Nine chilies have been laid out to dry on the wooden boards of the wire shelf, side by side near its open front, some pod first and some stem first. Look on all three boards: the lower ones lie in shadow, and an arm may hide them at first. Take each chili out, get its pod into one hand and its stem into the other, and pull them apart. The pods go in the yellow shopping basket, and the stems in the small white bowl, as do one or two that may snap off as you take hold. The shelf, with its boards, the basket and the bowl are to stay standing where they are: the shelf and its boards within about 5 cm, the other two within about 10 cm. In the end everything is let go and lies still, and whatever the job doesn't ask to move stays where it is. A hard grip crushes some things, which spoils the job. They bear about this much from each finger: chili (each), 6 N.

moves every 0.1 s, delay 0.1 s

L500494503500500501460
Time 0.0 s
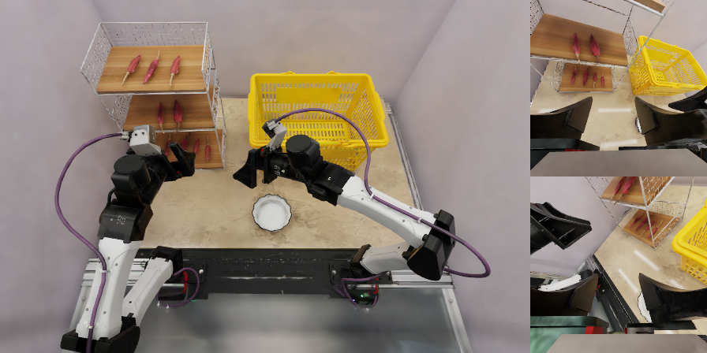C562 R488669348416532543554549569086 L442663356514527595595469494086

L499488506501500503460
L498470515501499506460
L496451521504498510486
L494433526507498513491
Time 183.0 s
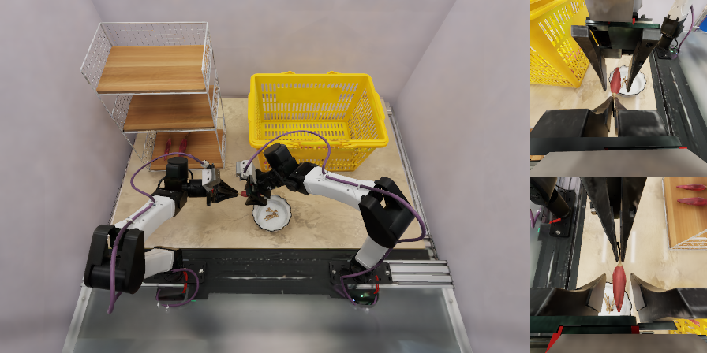C562 R486712346416554493493502600052 L480708347598519512513497401005

R498498502
hold
hold
hold
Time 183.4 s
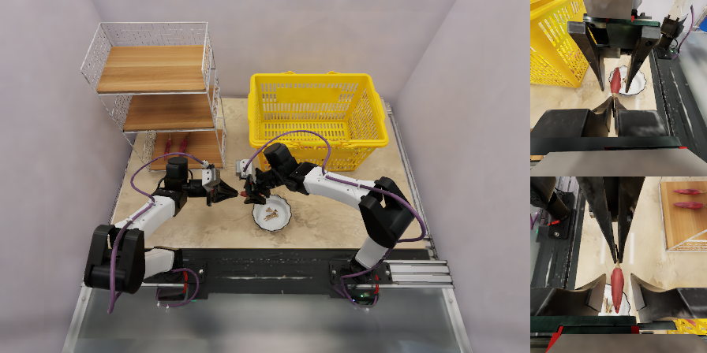C562 R485712347415553494494500600052 L480708347598519512513497401005

hold
R501501499
R501501499
R501502499
R501502499
R501501499
R501501499
R501501499499500500464
R501501499499500500464
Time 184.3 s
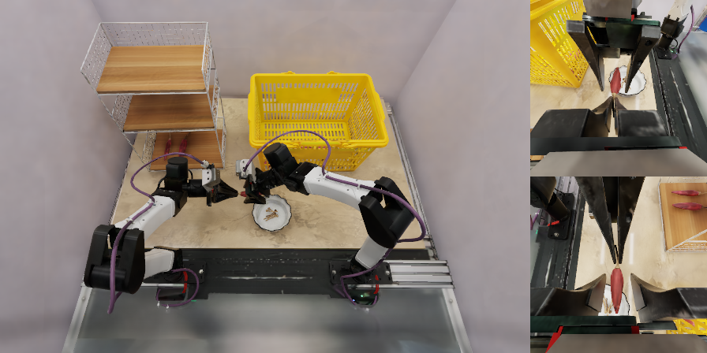C562 R485711348415553495494500600047 L480708347598519512513497401005

R501501499499500500474
hold
hold
hold
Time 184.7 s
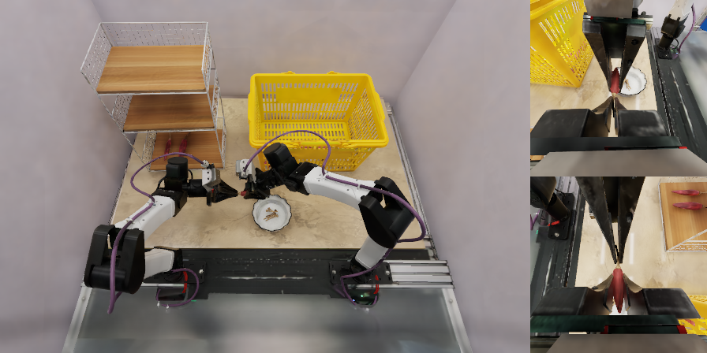C562 R485711347415553495494500600019 L480708347597519512513497401005

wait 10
R503500499 L498500499
R504500499 L497500499
R507500499 L494500499
R509499500 L491499499
R512498501 L489498500
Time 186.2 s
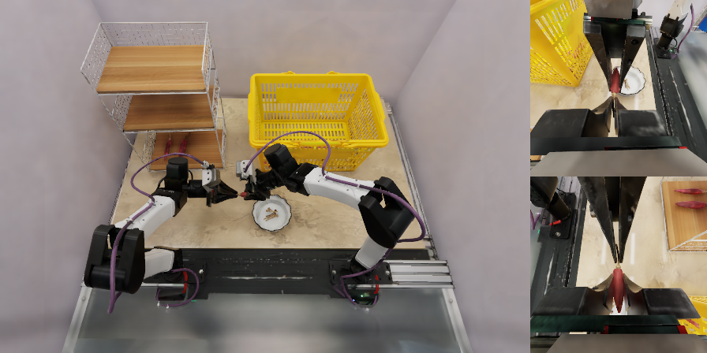C562 R485712346415553493493502600019 L480709346597519511512496401005

R511497502 L491497501
R507492502 L495497499
R503489503504499501500 L498498497
R502489503504499502500 L499497498
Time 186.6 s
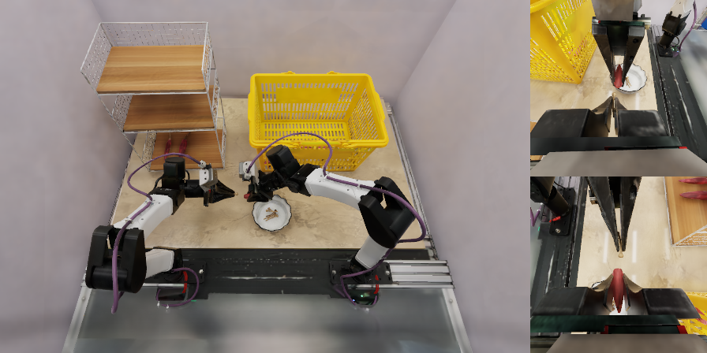C562 R487715346416554493494504600019 L478709347597520513514497401005

R502489503504500501500 L499496498
R502489503503500502500 L499496499
R502490503503500502500 L499497499
R501493504 L499497499
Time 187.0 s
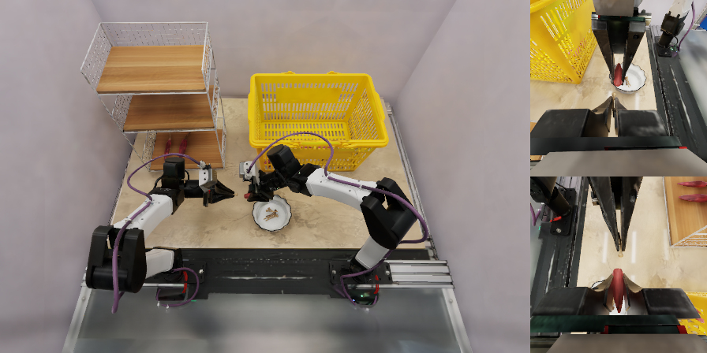C562 R488714346416554493493503600019 L478709347597520512513497401005

R500498502 L500498499
hold
hold
hold
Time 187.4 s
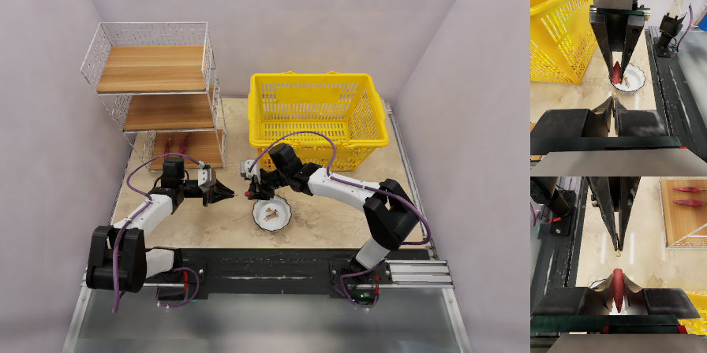C562 R488712347415553494493501600019 L477708347598519512512497401005

R500500503502502499500
R501500507503504498500
R504499517508509498500
R507498527512515498500
R509492534515520501500
R510487539516524504500
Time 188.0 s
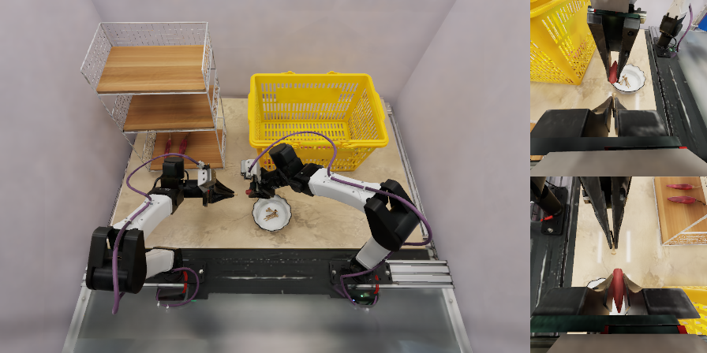C562 R489712350416554502499496600019 L477708347598519512512497401005

R510478541515526509500 L504502500500500502500
R510471542514527513500 L509503499500500505500
R511460535510525514500 L518506498500499509500
R511450527506523515500 L525509497499498512500
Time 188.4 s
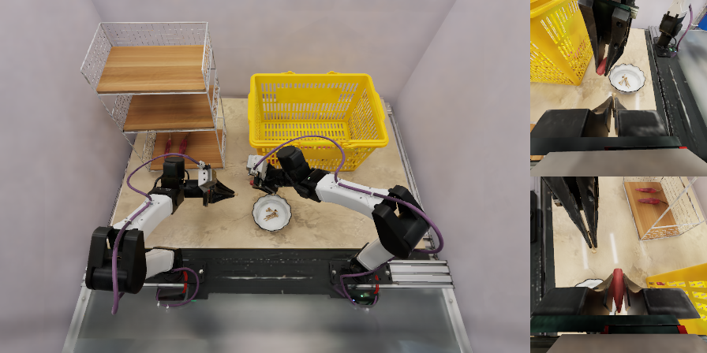C562 R493708358416549524518484597019 L479708346597520511511498401005

R510449520503519514500 L524512499498496513500
R511449512498515509500 L522513503498493514500
R512452507494511505500 L521512506499491514500
R513452503490509501500 L523512506500490515500
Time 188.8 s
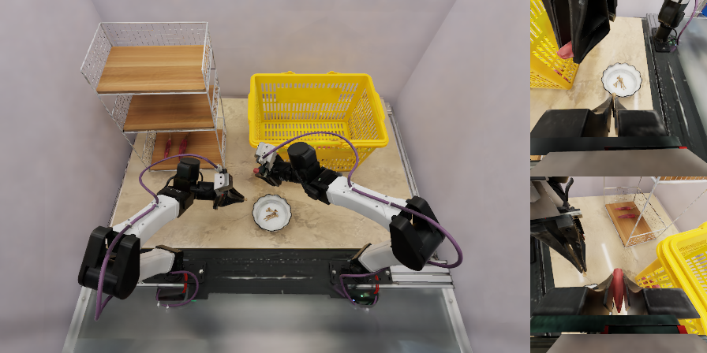C562 R496695361415539537533484593019 L487710343595530507508498400005

R511463501491507500500 L516511507500491512500
R514467502489505497500 L517511508500490512500
R515471503486502494500 L518513508499489512500
R516469506484501493500 L523515505498489513500
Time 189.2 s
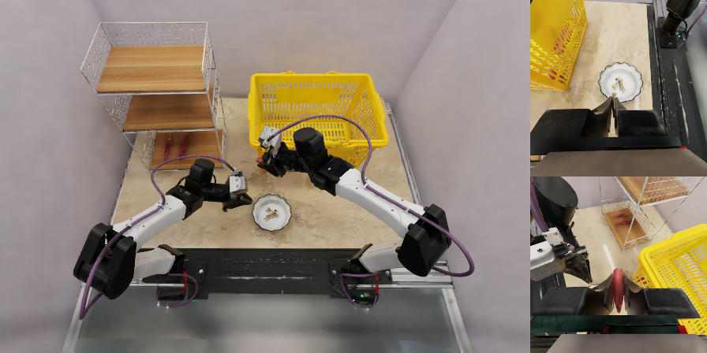C562 R499680362417540538537490592019 L493712342591540510511500401005

R515475517486499494500 L529520502498488515500
R515491523486498493500 L532523503498486517500
R514503527486497492500 L533524503499485518500
R512509532489496493500 L529527505499483517500
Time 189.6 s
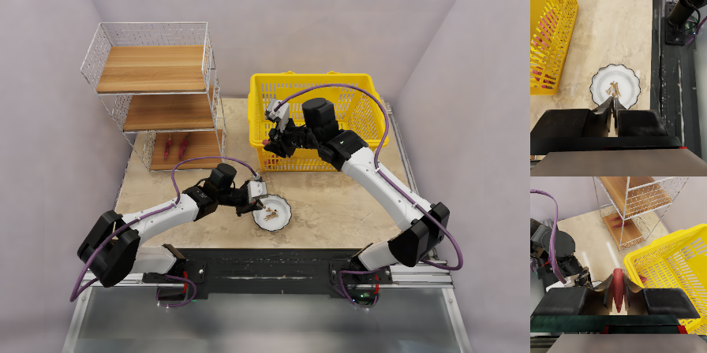C562 R503667369418545535538497592019 L504717338585552510513499401005

R510509534492494494500 L524531506499481516500
R510510535494494496500 L519533507499481514500
R510515536495494496500 L514531508500482509500
R509521534496494495500 L510526510501483504500
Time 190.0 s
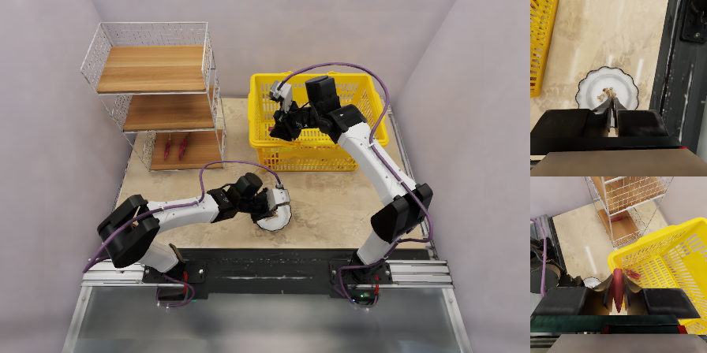C562 R507668381419551530536501593019 L511726335573566515521499402005

R509527532496494494500 L508519511503484498500
R509531531496494493500 L507517509503486495500
R510536528496494492500 L504516505503489495500
R511539526496494492500 L501515503502491496500
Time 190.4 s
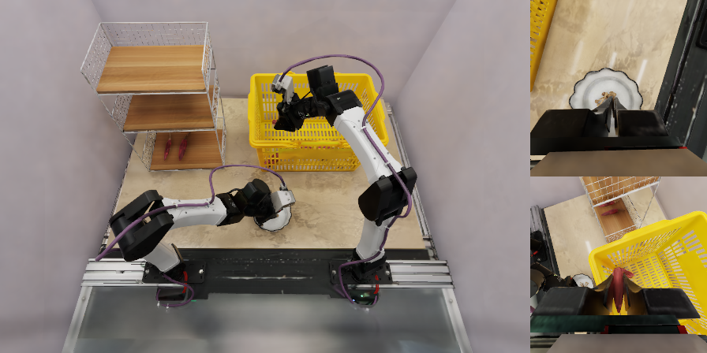C562 R510673391420555526532502595019 L514730337571567522530499405005

R512542522496494491500 L501510503502493497517
R512544520496494491500 L500507503502494498517
R513545518496494490500 L499507502502495499513
R513547516496494489500 L498509501502495501500
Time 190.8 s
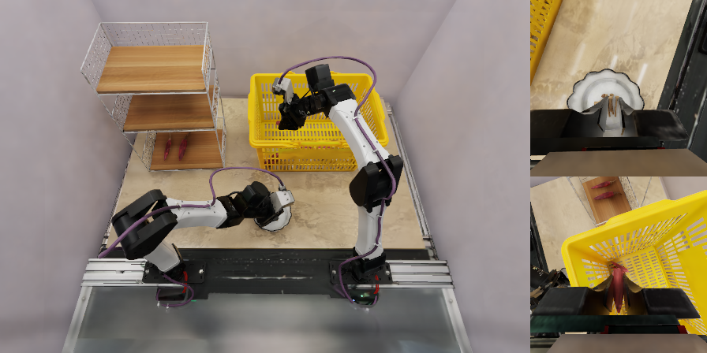C562 R514685400425563520528503596019 L515731337572564526535498406021

R514548513497494489500 L497509500502496501500
R515550511497494488500 L497506500501496501500
R518552508497494486500 L497496503502496501500
R520554508498494485500 L498485505503496500500
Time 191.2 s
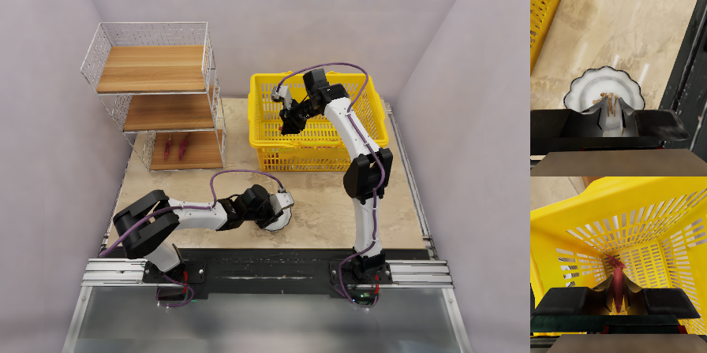C562 R517697403429569513521504598019 L514733337571564528537500407021

R520553506498494485500 L499479504503497499500
R521554503499493484500 L494468506504496497500
R521556499498492484500 L491459508505494496500
R522559496497492483500 L488456510506492495500
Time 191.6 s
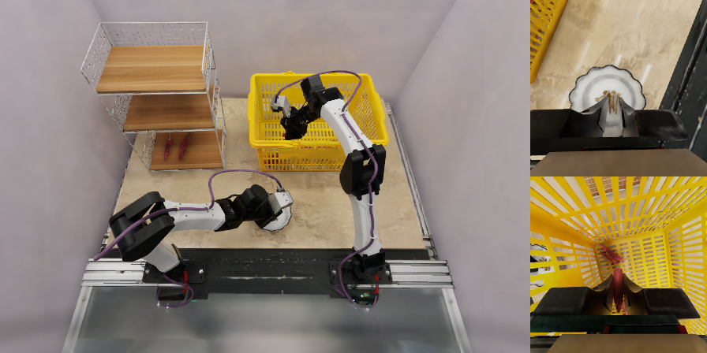C562 R522708405436576509515501599019 L513730338570564532540502408021

R522561494497492483500 L479461513505490494523
R522560492497492483500 L470467517505487494523
R520553492498493484500 L461478522503485495516
R517547496499493486500 L454489525502484496500
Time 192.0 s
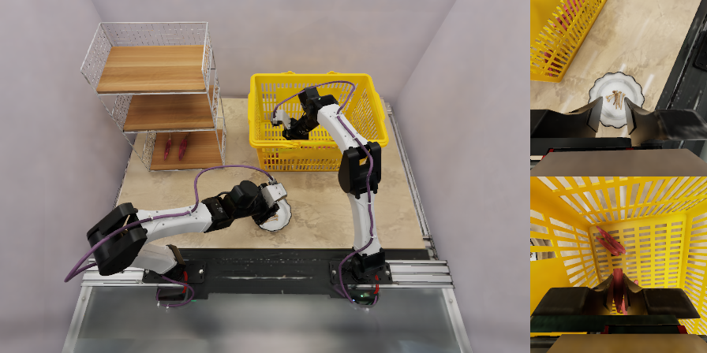C562 R527722403446584503507501600019 L509718341572555541547504412043

R513541497499494487500 L454498526501484497500
R511537497499495488500 L455503525501485497500
R509532495498496490500 L458502525502486496500
R508528495498497492500 L460499527503486495500
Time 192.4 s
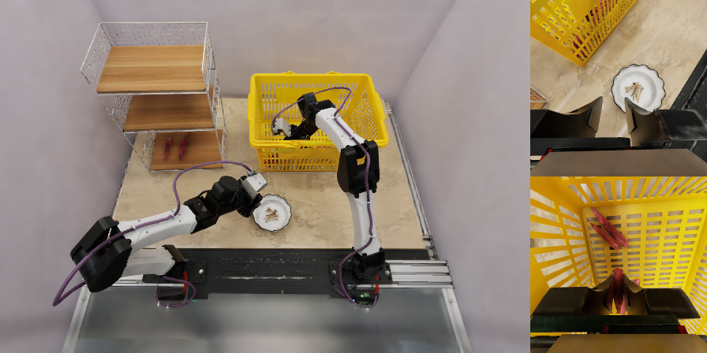C562 R530729403453588501502500600019 L495718349565553554562504422044

R505523496498498494500 L462497527504487494500
R503520496498498495500 L464496526505488493500
R502518495497499495516 L464497524505489493500
R502518495497499495516 L464497523506489494500
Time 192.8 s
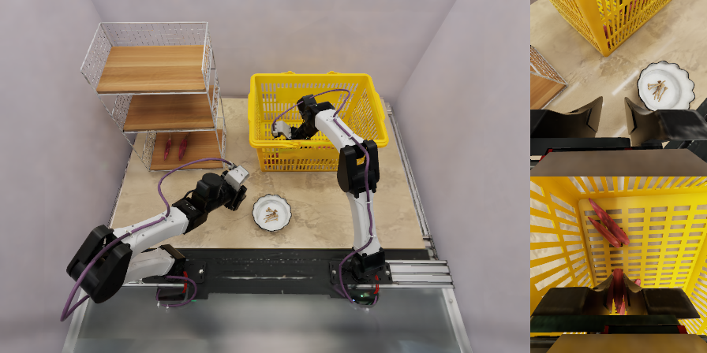C562 R531731403455589501501499600020 L481721357556551565575503434044

R502518494497499495512 L465496522506489494500
R502518494497499496500 L465496522507489494500
R501516494497500496500 L464496522507489494500
R501511496497500497500 L462496523507488495500
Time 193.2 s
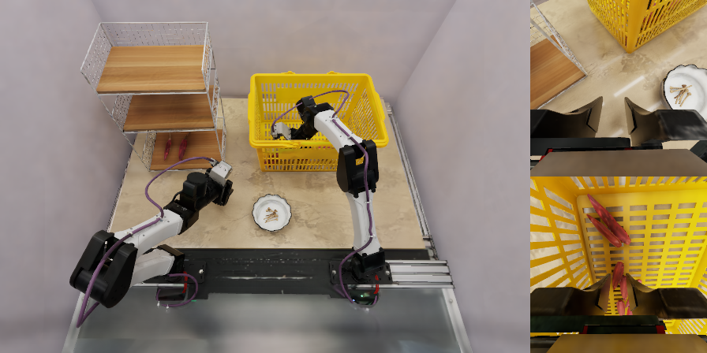C562 R532733402457590500500500600034 L468723363547547575584501446044

R501505499 L463496522507489495500
L463498521506489496500
R500495501 L462500520506489497500
R500494501 L462499520506489497500
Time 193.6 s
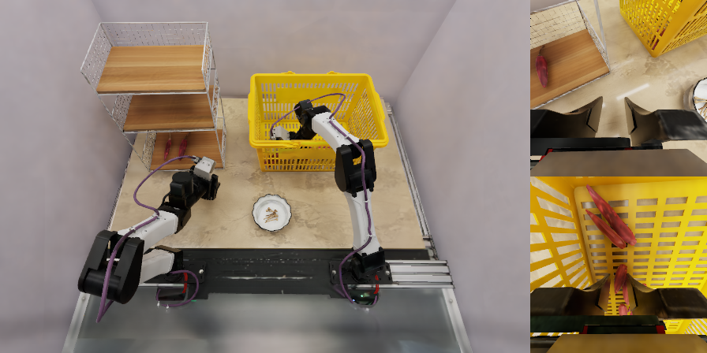C562 R532737401459591498500502600034 L455725369536543583592500460044

R499494502 L461498520507489497500
R499494502 L460497520507489497500
R499495502 L461496520508490497500
R500496500 L461495520508490498500
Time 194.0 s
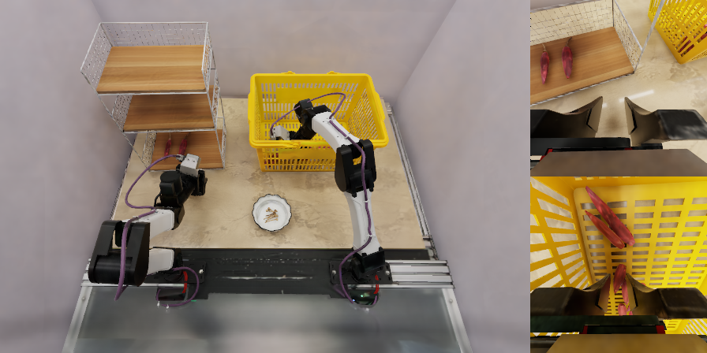C562 R532736402459591499500501600034 L442727375524540588597499475044

R500498500 L462495519508490498500
R500498500 L465494517508491498500
R500498500 L473491515507493498500
L477489514507495499500
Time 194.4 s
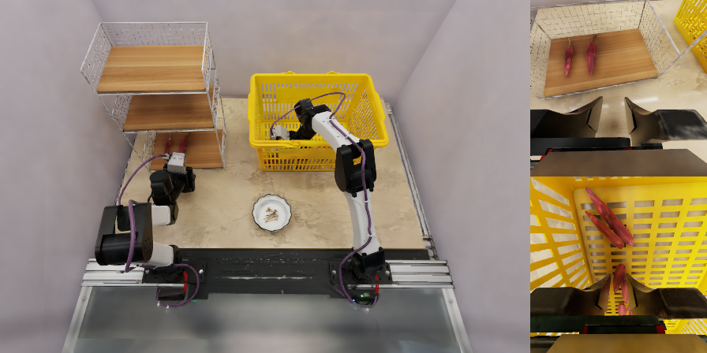C562 R532736402459591499500501600034 L430730379512538592599498487044

L481488514507496499500
L482488514507497500500
L484488514506497500500
L486486514507498500500
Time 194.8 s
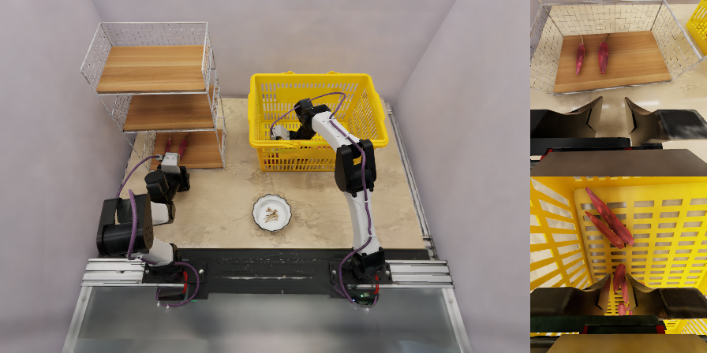C562 R532736402459591499500501600034 L424731380507537593600497493044

L488485514507499500500
L488485514507499500500
L488485514506499500500
L488484515507498500500
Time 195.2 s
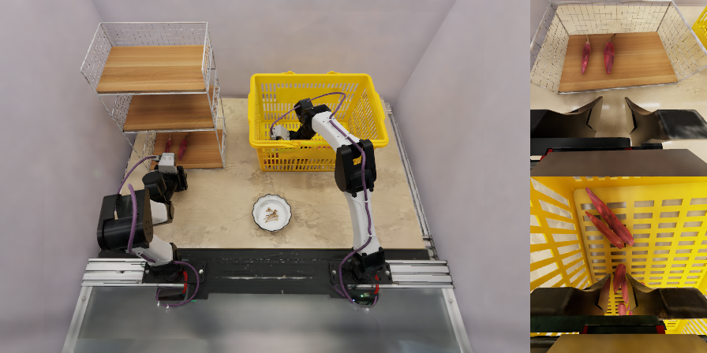C562 R532736402459591499500501600034 L421732380505536593600497496044

L490485514506499501500
L492486512506500501500
L493485511505500501500
L494485511505500501500
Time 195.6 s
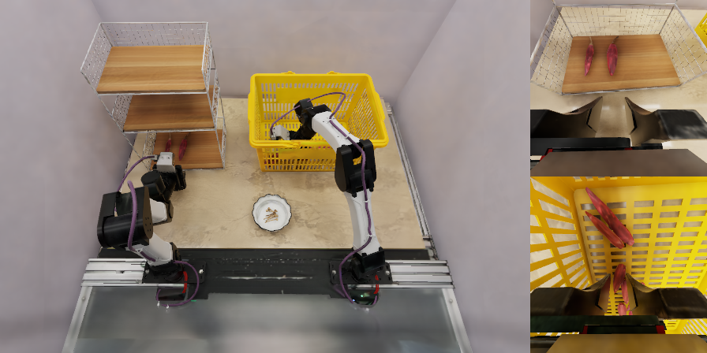C562 R532736402459591499500501600034 L420731381503534594600497497044

L495486511505500501500
L495486510505500501500
L496488509504501501500
L497493505
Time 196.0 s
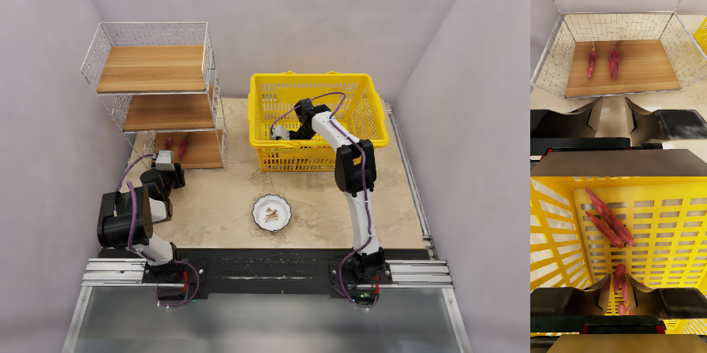C562 R532736402459591499500501600034 L419729383503532595600497498044

L500497502
hold
hold
hold
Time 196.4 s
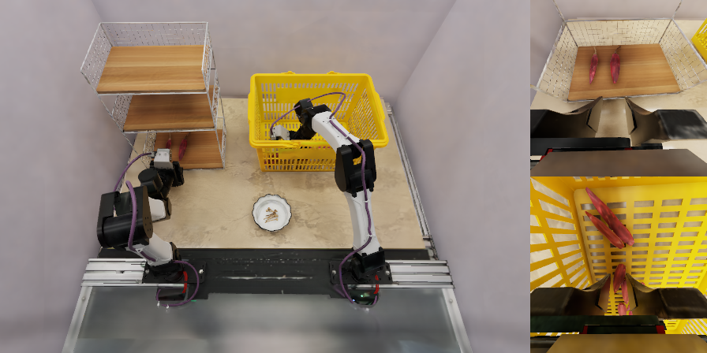C562 R532736402459591499500501600034 L418728384503530595600497497044

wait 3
R499498500
L501502513
L502503527
L502504539
L503504544
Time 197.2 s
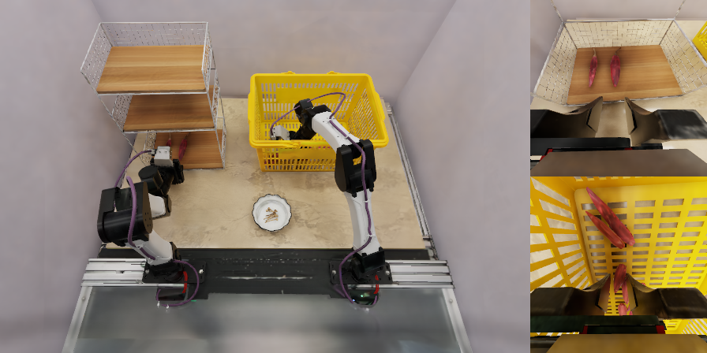C562 R532736401459591499500501600034 L418728389504530595600497496044

L502504543
L501504540
L500504528
L500506523
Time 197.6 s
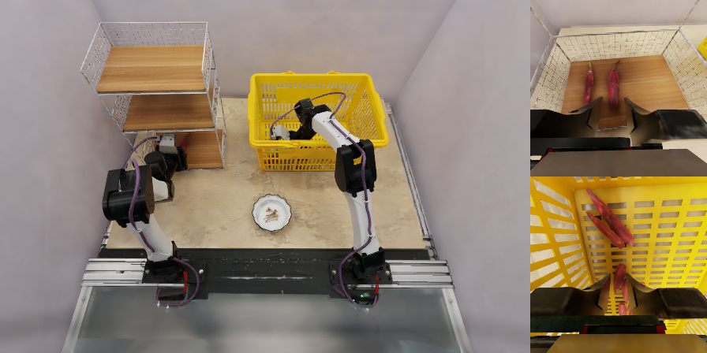C562 R532735401459591499500501600034 L419729401506529595600498494044

L501507519
L501508520498498499500
L502510517497498499500
L501510510496498499500
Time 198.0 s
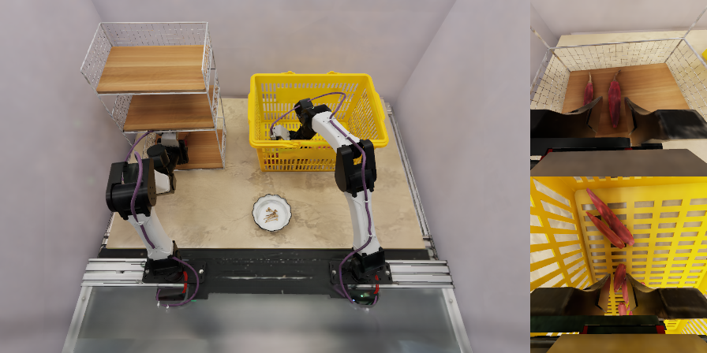C562 R532735401459591499500501600034 L419728410505527596600500494044

L501511507496498499500
L502513505496498499500
L502515506497498499500
L502514505497498499500
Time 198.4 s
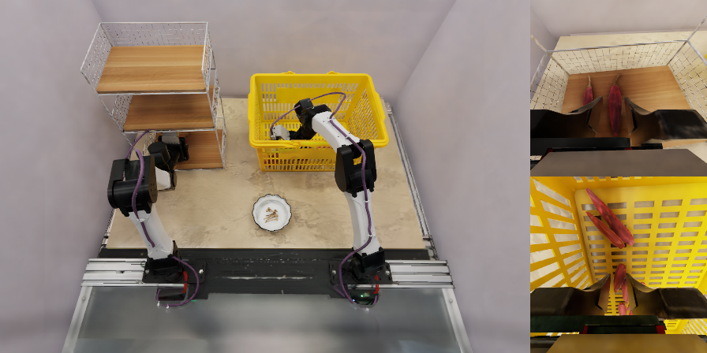C562 R532735401459591499500501600034 L419730412505528596600500495044

L501513503497498499500
L501509503
L501507503
L501506502
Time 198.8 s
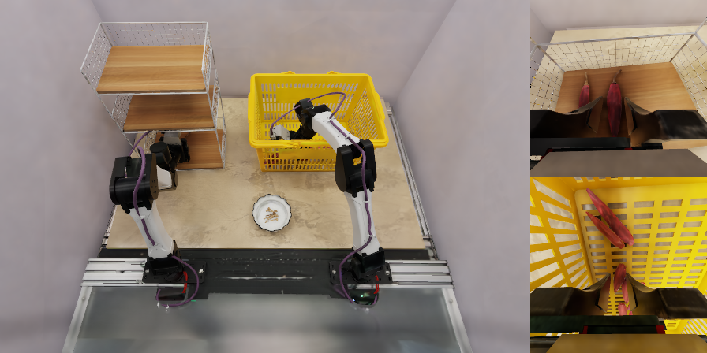C562 R532735401459591499500501600034 L419733413505530595600499495044

L501503502
L501501502
L501502502
L501501502
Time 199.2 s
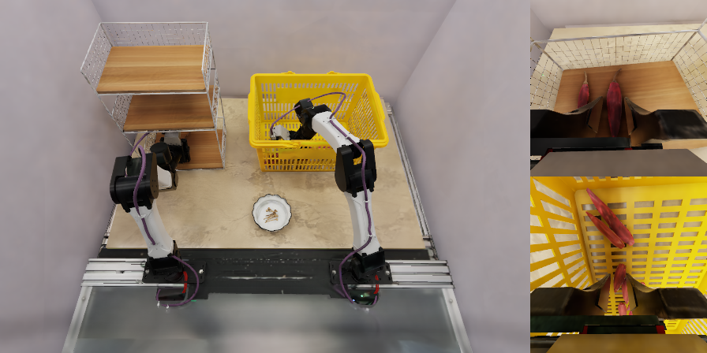C562 R532735401459591499500501600034 L419734413505531595600499495044

L501501502
hold
hold
hold
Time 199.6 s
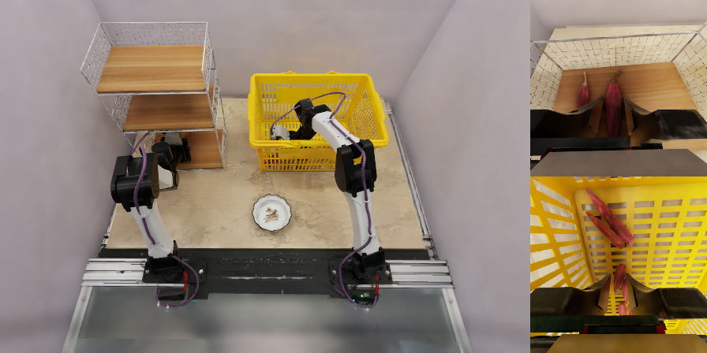C562 R532735401459591499500501600034 L420734413504531595600499496044

hold
hold
hold
L500502499500501500482
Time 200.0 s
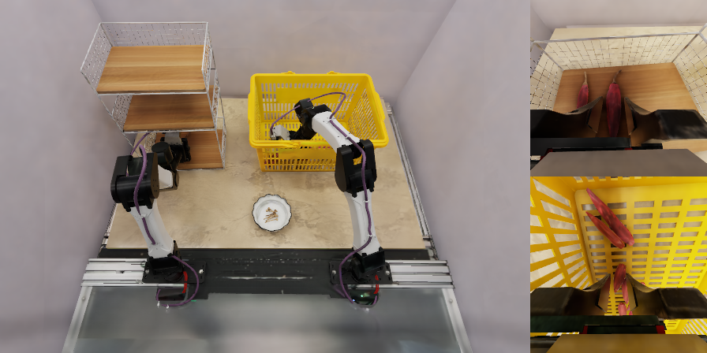C562 R532735401459591499500501600034 L419734413504530595600499496044

L500501499500501500482
L500501499500501500487
hold
hold
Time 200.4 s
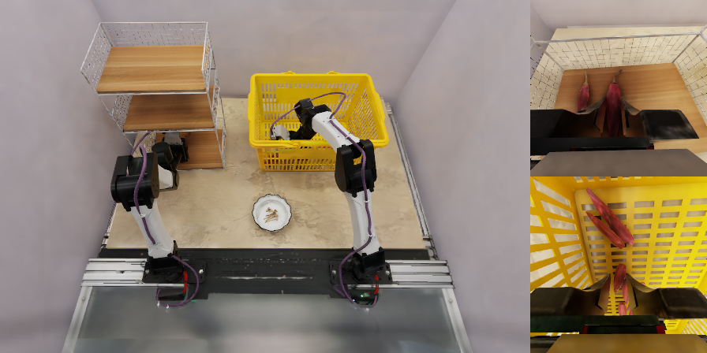C562 R532735401459591499500501600034 L419734414503530595600499497028

hold
L501501499
L502501499
L502501499
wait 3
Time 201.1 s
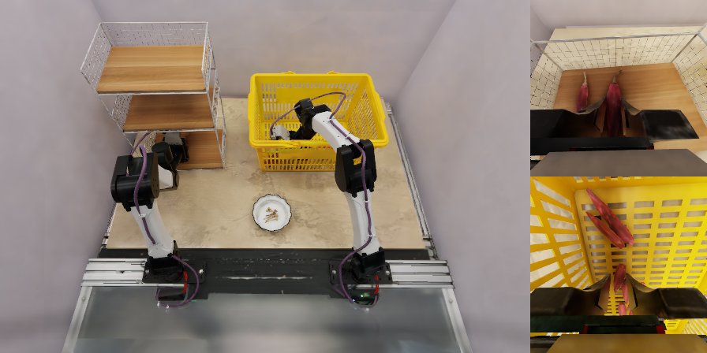C562 R532735401459591499500501600034 L420734414504530595600499496028

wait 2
R498493502500501503500 L499500499
R497486503500503505500 L499499499
R494471505500506509500 L500496497
R491457507501508512500 L500492496
R491449509501510514500 L500490495
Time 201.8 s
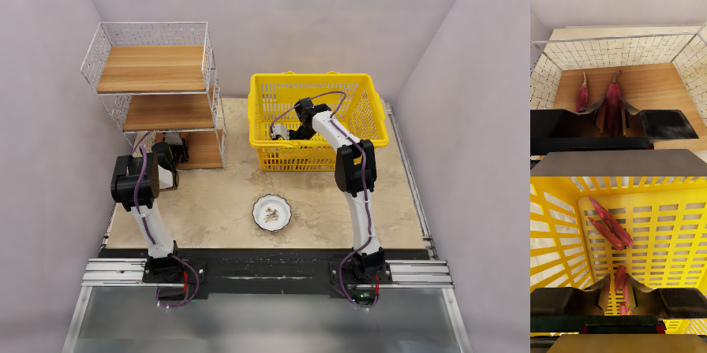C562 R530733401455590499502502600034 L420734414505530595600498496028

R492443507502510516500 L500487492
R492444504501511516500 L500484489
R492446501500510516500 L500481486502500500500
R492458501500508513500 L499483488
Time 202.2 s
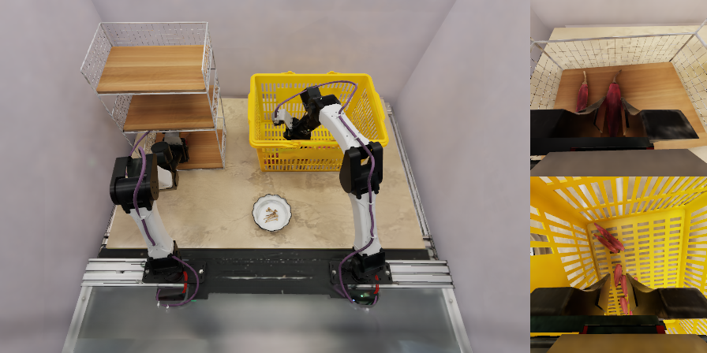C562 R528718403444583505511501599034 L420732412505531595600498496028

R492458501500508513500 L500486484504500500500
R492457500500508513500 L500488480506501499500
R492451501501509514500 L501487475509502499500
R494457503503507512500 L499482482511501500500
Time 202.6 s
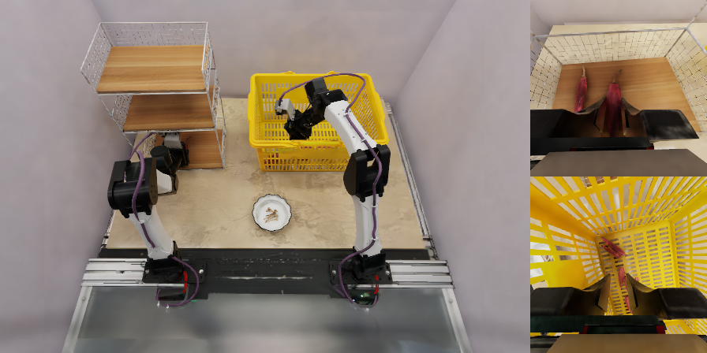C562 R525707402436576509518504598034 L421733407506532595600497494028

R493453501504507512500 L499475484513502500500
R492452500505507512500 L501473483514502500500
R491450497505508513500 L502473478515503499500
R492460498504506511500 L501473483514502500500
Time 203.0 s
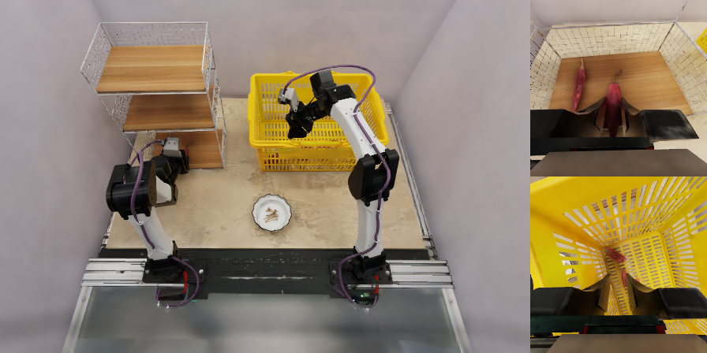C562 R523694401430569515525504597034 L423733400509527596600497491028

R491463493504505511500 L502471481514503499500
R490467489503505511500 L504468479514505499500
R490473487502505510500 L505470477513505499500
R489469483503504510500 L509467473511508500500
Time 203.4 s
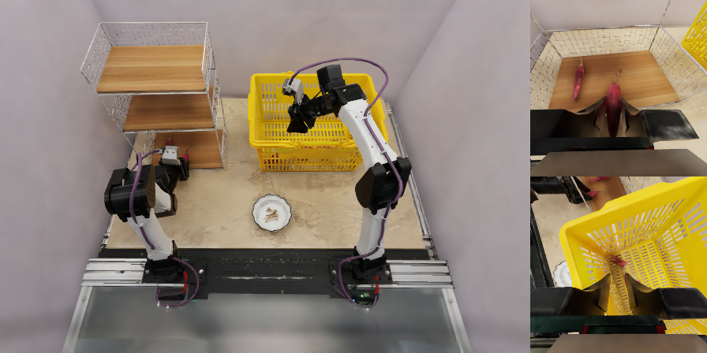C562 R522682397425562522530504595034 L424730393513520597599496487028

R487466480506504510500 L513465470509511500500
R485470474506503510500 L518464466505516501500
R485473470506503509500 L522467465501519502500
R486478469506502509500 L528481463496523502500
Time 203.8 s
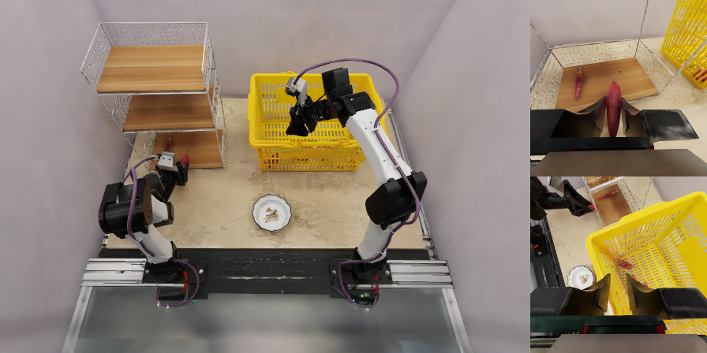C562 R520673387421555526534504594034 L428719385523511597597498477028

R487484470506502508500 L532497458492525502500
R488495470506503507500 L535510456489526502500
R488501470506503506500 L537514455489527502500
R488508472507503505500 L540509459490528502500
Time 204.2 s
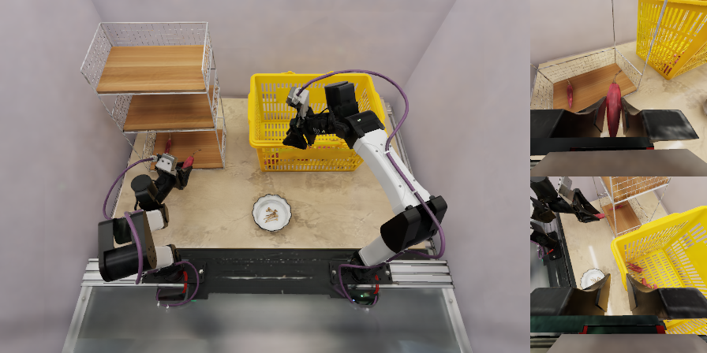C562 R517668373417548527533504594034 L436711376544510589590501456028

R488512476507503505500 L541505462491528502500
R489519481507504505500 L542501467491528502500
R489524484506504504500 L543494472492528503500
R488529489506505504500 L546488477494528503500
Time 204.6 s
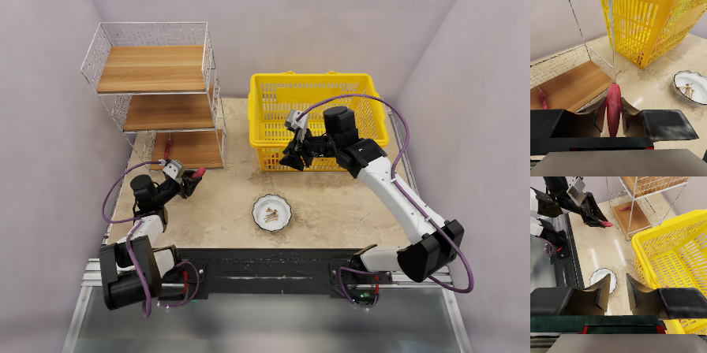C562 R514673359414544527531503595034 L447710366564516575576500435028

R487531492506505504500 L546487478494528504500
R487534496506505505500 L545489478494527504500
R487534498506506505500 L543488479494526504500
R486532501506506505500 L540489479495524504500
